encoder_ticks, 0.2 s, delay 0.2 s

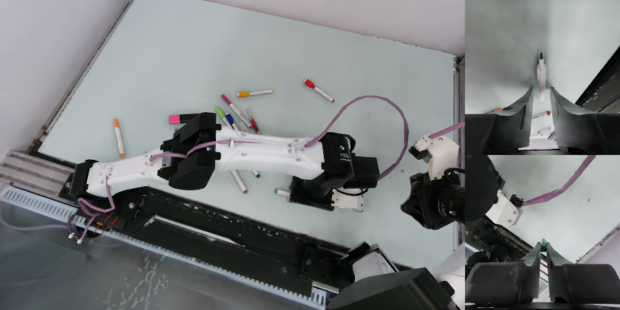R joints -41 59 51 -75 -31 -79, 154 -366 149, 41 33 -85, 63 -77 1, 11. L joints -73 153 139 -73 1 14, 150 -159 15, 0 -7 -100, -100 -6 0, 28. Camera -80 -67 712, 38 12 -92, 30 -96 0
1581,2721,2623,1194,1693,1153,11,1221,3787,3627,1221,2061,2205,28

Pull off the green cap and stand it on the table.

1581,2721,2623,1194,1693,1153,0,1220,3768,3644,1185,2061,2210,31
